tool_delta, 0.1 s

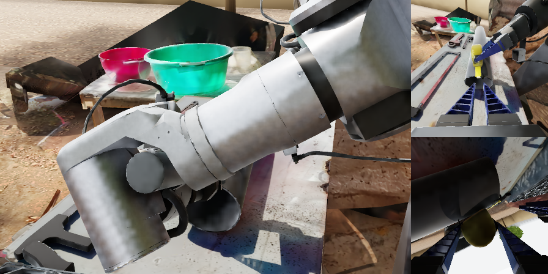R 3 330 688, -71 70 -7, -25 -34 -90, 79. L -19 329 574, 25 39 89, 96 -17 -20, 21. Camera 472, 0 41 91, 100 0 0

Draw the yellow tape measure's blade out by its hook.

R500500500500500500460 L500500500500500500501
